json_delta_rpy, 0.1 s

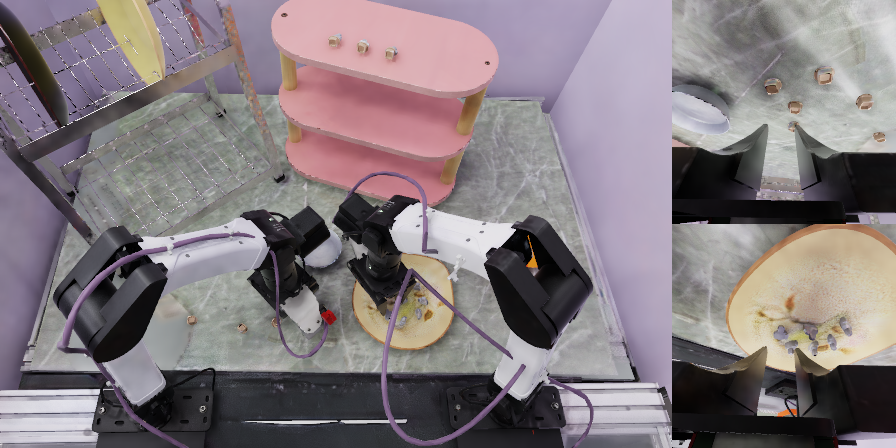R 187 -110 50, 0 -1 -100, 53 -85 1, 35. L 229 106 49, 5 -5 -100, -67 74 -7, 35. Camera -174 7 947, 51 -2 -86, -1 -100 1

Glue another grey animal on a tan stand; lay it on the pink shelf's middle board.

{"left": {"position": {"x": 0.5, "y": -0.2, "z": 0.6}}}
